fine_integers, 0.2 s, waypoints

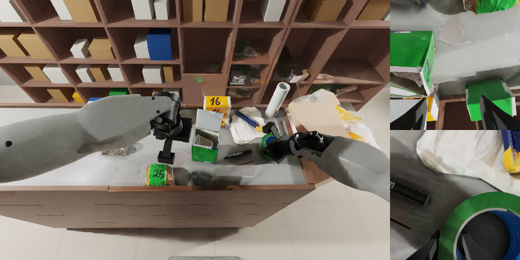R 529 -226 40, 38 32 -87, 64 -77 0, 23. L 501 121 193, 29 -4 -96, 16 99 1, 56. Base. Camera 158 60 727, 56 0 -83, 0 -100 0
52903,-22602,3998,-27029,-9801,-7206,2257,50061,12089,19254,2232,28388,-221,5575,0,0,0

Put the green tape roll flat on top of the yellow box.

52771,-22597,3933,-27018,-9778,-7131,1576,50066,12076,19256,2245,28380,-208,5534,-1,0,0
